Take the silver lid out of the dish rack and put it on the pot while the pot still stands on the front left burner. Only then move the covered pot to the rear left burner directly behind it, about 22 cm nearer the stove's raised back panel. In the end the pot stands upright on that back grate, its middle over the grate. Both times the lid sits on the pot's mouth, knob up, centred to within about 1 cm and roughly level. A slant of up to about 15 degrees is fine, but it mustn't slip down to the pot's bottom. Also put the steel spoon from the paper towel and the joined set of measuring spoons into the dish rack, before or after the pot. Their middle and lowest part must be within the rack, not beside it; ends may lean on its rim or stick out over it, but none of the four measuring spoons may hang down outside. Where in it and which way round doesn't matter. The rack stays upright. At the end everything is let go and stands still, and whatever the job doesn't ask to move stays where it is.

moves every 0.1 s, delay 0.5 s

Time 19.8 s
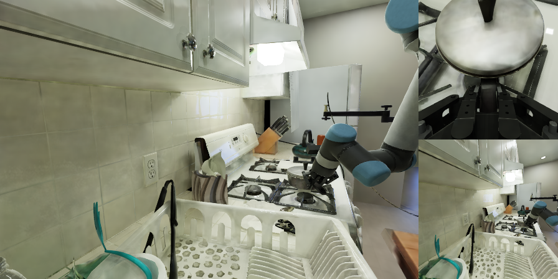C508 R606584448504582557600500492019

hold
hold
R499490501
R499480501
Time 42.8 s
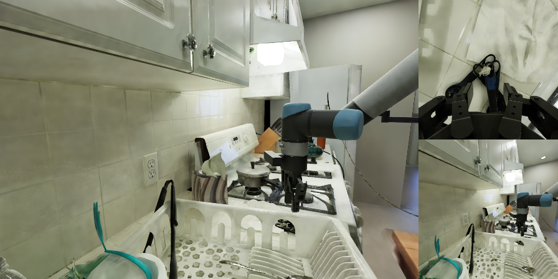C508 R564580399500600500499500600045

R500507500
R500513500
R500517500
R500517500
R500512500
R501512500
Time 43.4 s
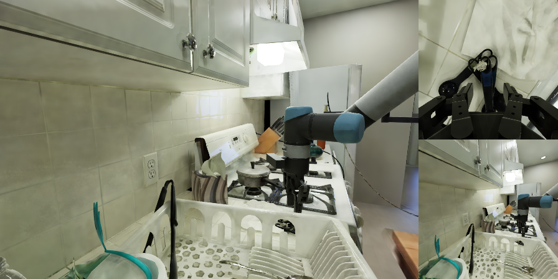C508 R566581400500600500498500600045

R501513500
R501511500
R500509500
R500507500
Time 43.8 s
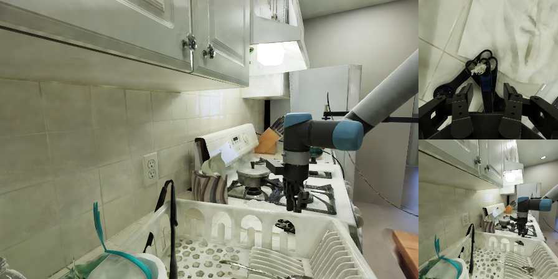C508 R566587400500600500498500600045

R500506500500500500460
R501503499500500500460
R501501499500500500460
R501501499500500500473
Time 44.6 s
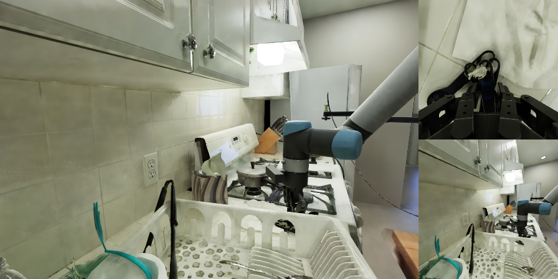C508 R566592400500600500498500600025

hold
hold
hold
R500486499
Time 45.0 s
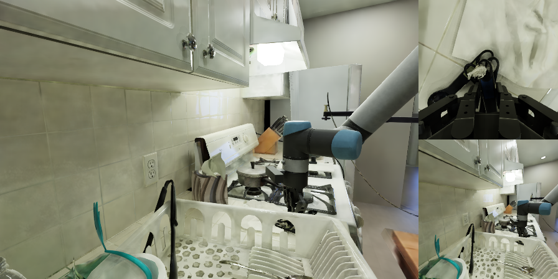C508 R566592400500600500498500600023

R500472499
R500452500
R500442500
R499434500
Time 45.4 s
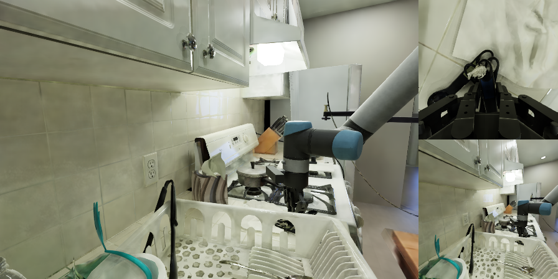C508 R566592400500600500498500600023

R499434500
R499434495501501500490
R498435490501502500490
R498437482501505500490
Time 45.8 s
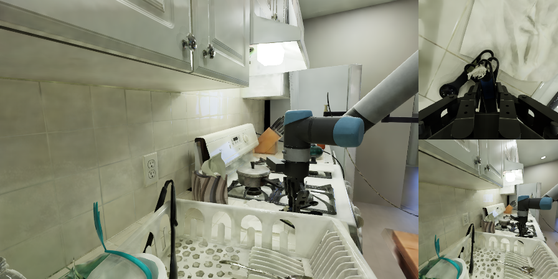C508 R566581400500600499498501600023

R497439477500506500490
R497441471500508500490
R497441469500508500490
R497443467501509501490
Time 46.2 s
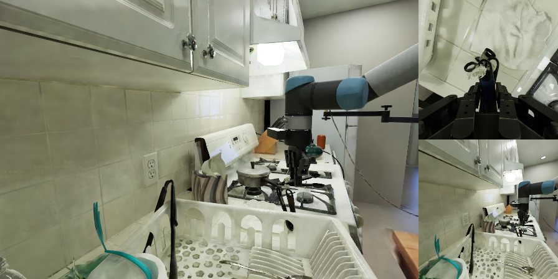C508 R566557399500600500499500600023

R497444467501509501490
R498456474501507501490
R499466481500505500490
R499483491
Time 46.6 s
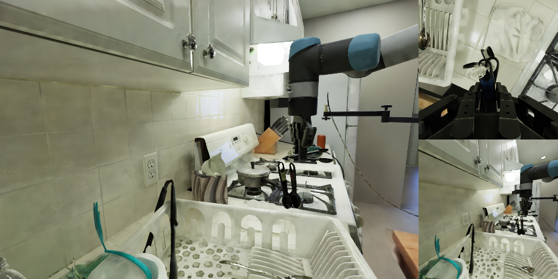C508 R566536390501600499507501600023

R499491495
hold
hold
hold
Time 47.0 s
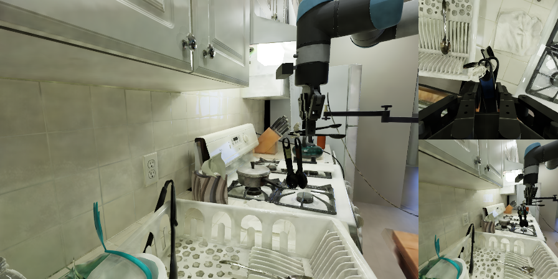C508 R565517379500600500518500598023

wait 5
R495504496
R482513483
R465527462
R453541439
R450552419
R456558405
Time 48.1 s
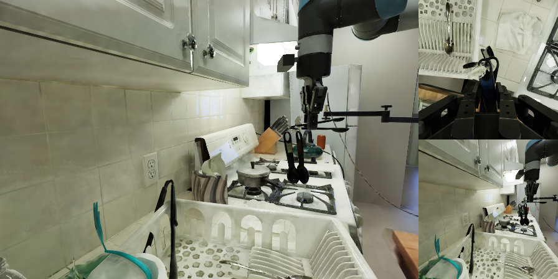C508 R564515378500600500518500598022

R466559399
R479555403
R490546419
R498531446
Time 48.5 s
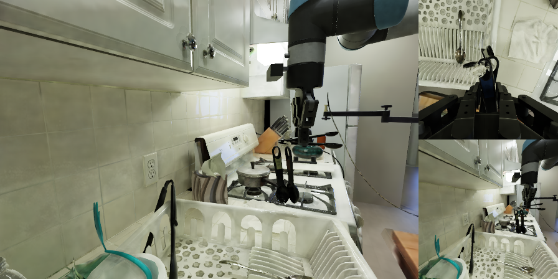C508 R549527358500600500518500598022

R500516476
R501506494
R501504500
R501503500
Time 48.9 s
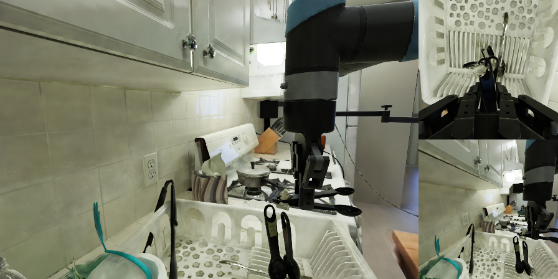C508 R539544327500600500518500598022

R501503500
R501503500
R501502500
hold
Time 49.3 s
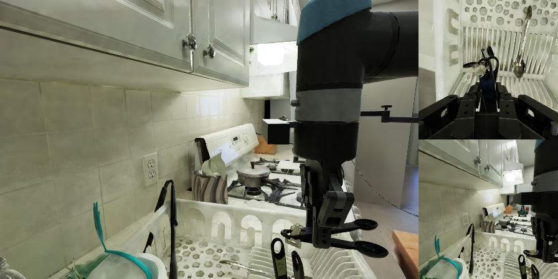C508 R539549318500600500518500598022

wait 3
R495504502
R491508504
R487510505
R487508504
R487508504
R487508505
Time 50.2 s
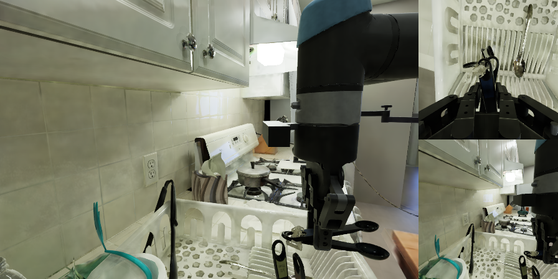C508 R539550318500600500518500598022

R486509505
R485508505
R486509505
R486508505
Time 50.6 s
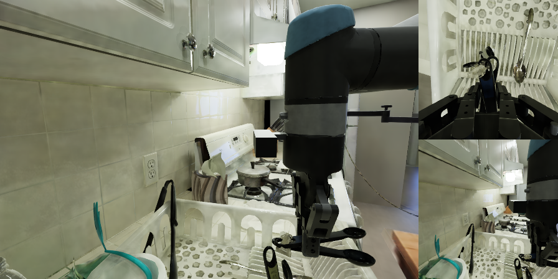C508 R536553319501600500518500598022

R487508505
R487508504
R488509505
R487510504
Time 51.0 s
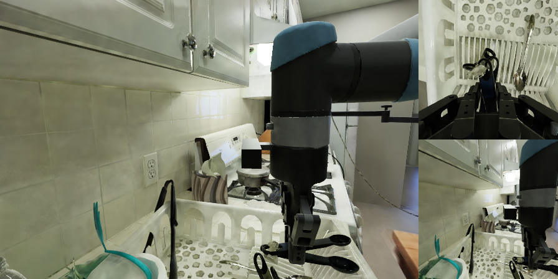C508 R531557320501600500518500598022

R487510505
R487511504
R488511505
R488510504
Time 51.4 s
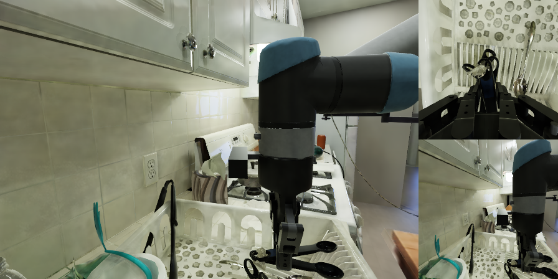C508 R527561321501600500518500598022

R489510504
R490510504
R492510504
R492508503
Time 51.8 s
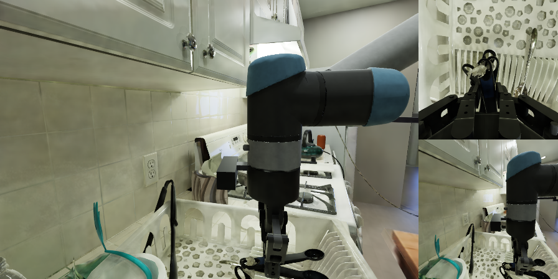C508 R523565323501600500518500598022

R493508503
R493507503
R494506503
R495505502
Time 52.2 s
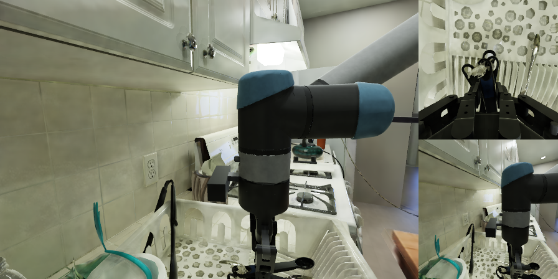C508 R520570324501600500518500598022

R495505502
R495504502
R495504502
R496502502
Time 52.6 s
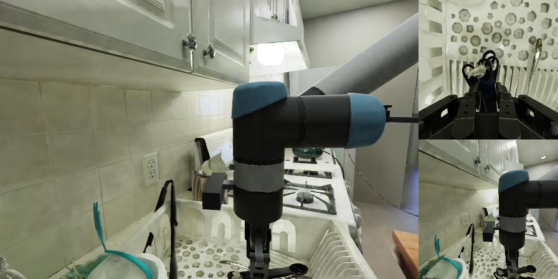C508 R519573324501600500518500598022

R496502502
R496502502
R496503502
R496502502
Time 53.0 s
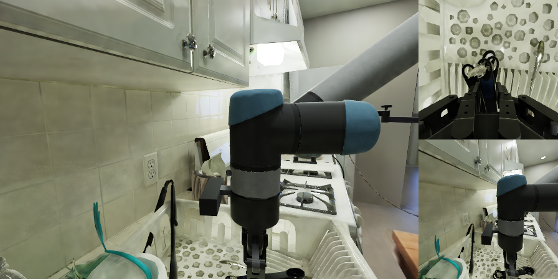C508 R518575325501600500518500598022

R496501502
R496501502
R497501502
R497501502
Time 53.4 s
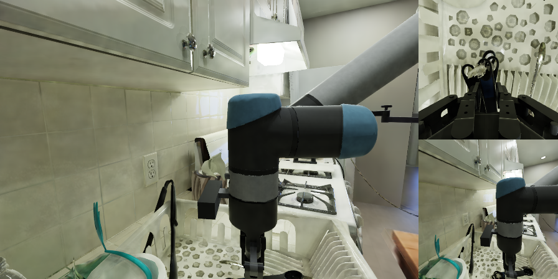C508 R517577325501600500518500598022

R497501502
R497502502
R497502502
R497502502
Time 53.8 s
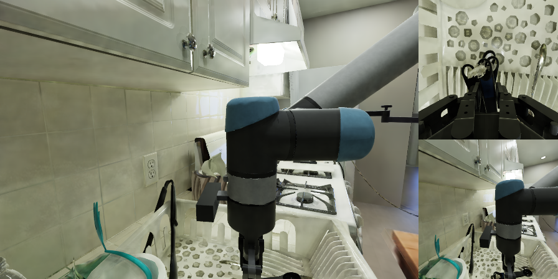C508 R516578325501600500518500598022

R497501501
R497501501
R497501501
R497500501
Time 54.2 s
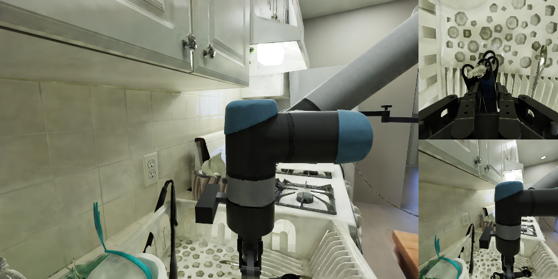C508 R516578325501600500518500598022

R498499501
R498498501
R498499501
R498499501
